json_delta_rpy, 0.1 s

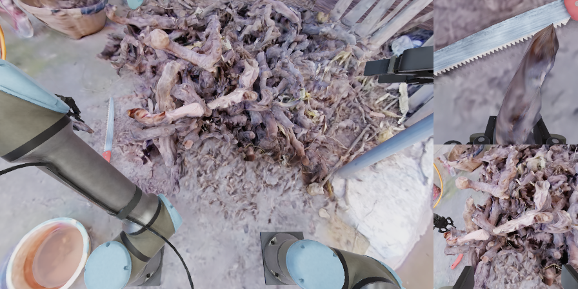R 330 -288 580, 53 58 -61, 32 -81 -49, 88. L 542 645 87, -2 -11 -99, -98 21 0, 41. Camera 75 -6 803, 45 -1 -89, -1 -100 1

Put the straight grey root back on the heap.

{"left": {"position": {"x": 0.8, "y": -1.1, "z": 1.6}, "grip": 0.01}}
